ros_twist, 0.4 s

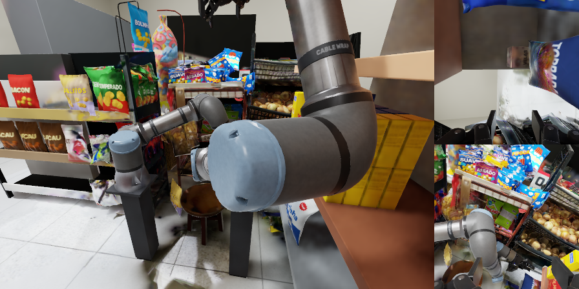R 50 -157 1084, 81 7 -59, 32 -89 32, 87. L 417 -440 441, 1 -97 -22, -1 22 -97, 48. Camera -631 -252 940, 91 16 -38, 17 -98 0

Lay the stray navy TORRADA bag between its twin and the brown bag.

right_twist: {linear: {x: 0.000, y: 0.000, z: 0.000}, angular: {x: 0.00, y: 0.00, z: 0.00}}
right_gripper: {position: 0.087}
left_twist: {linear: {x: -0.039, y: 0.041, z: -0.158}, angular: {x: -0.10, y: -0.03, z: -0.08}}
left_gripper: {position: 0.048}
